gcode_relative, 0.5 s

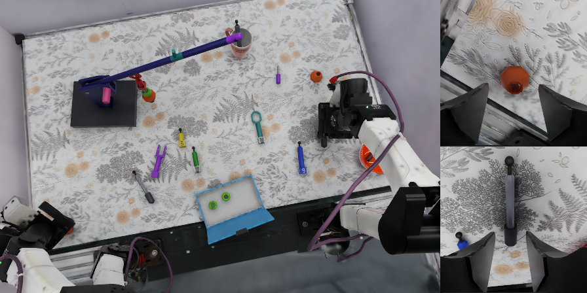R 254 -342 38, 23 -4 -97, -17 -98 0, 39. L 117 481 33, 30 25 -92, 62 -78 0, 64. Camera 116 9 883, 18 -3 -98, -18 -98 0

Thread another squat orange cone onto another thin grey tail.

T1 G91 G1 X-4.9 Y1.2 Z-6.9 A0.1 B1.2 C0.1 S40.0
T2 G91 G1 X-3.2 Y-5.9 Z-8.9 A-1.1 B0.8 C0.4 S64.2
